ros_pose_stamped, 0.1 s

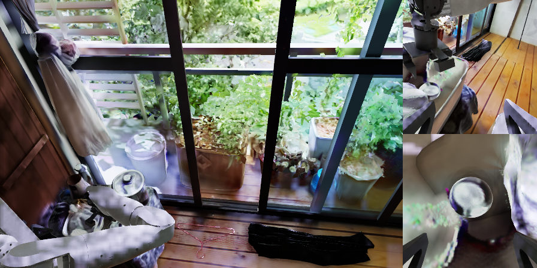R 461 -77 449, 4 -1 -100, 31 95 0, 89. L 252 63 599, 44 -87 -22, -86 -48 16, 70. Camera -215 -782 1713, 72 18 -67, 18 -98 -7
right_pose: {position: {x: 0.4612, y: -0.0773, z: 0.4491}, orientation: {x: 0.155, y: 0.988, z: -0.004, w: 0.020}}
right_gripper: {position: 0.0887}
left_pose: {position: {x: 0.2519, y: 0.0629, z: 0.5990}, orientation: {x: 0.696, y: -0.351, z: 0.503, w: 0.372}}
left_gripper: {position: 0.0698}

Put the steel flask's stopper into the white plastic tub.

right_pose: {position: {x: 0.4637, y: -0.0964, z: 0.5056}, orientation: {x: 0.161, y: 0.987, z: -0.003, w: 0.026}}
right_gripper: {position: 0.0900}
left_pose: {position: {x: 0.2520, y: 0.0629, z: 0.5990}, orientation: {x: 0.697, y: -0.352, z: 0.502, w: 0.371}}
left_gripper: {position: 0.0704}
